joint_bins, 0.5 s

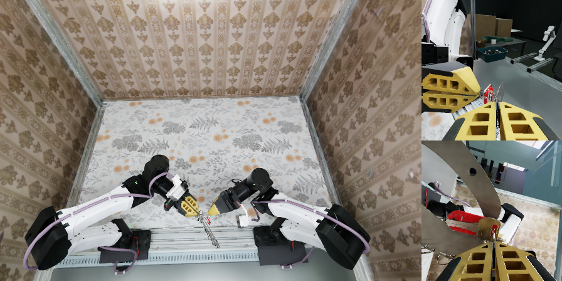R joints 41 60 16 54 -79 -96, 42 -40 240, -54 84 2, -21 -16 96, 2. L joints -51 64 35 7 80 18, 41 12 251, -62 -78 -7, -78 62 9, 2. Camera -148 -39 973, 53 -1 -85, -3 -100 -1

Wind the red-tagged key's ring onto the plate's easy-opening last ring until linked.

128 126 129 122 128 124 0 127 128 128 129 129 126 0
